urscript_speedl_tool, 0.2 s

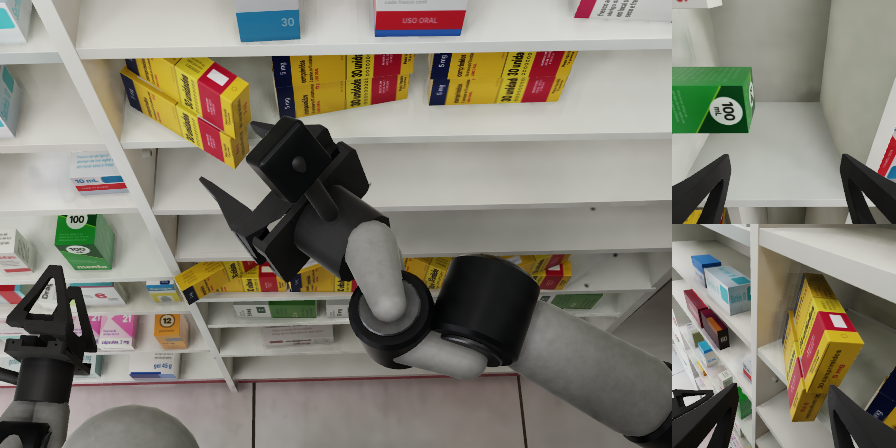R -78 592 313, -74 20 64, 64 -10 76, 58. L -309 899 314, 6 -1 100, 0 -100 -1, 70. Camera 810, 0 92 40, 100 0 0

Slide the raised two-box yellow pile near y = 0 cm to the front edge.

speedl(in_tool([-0.071, -0.110, 0.028, -0.27, -0.21, -0.25]), a=5) # right
rq_move(58) # right
speedl(in_tool([0.000, 0.000, 0.000, 0.00, 0.00, 0.00]), a=5) # left
rq_move(59) # left
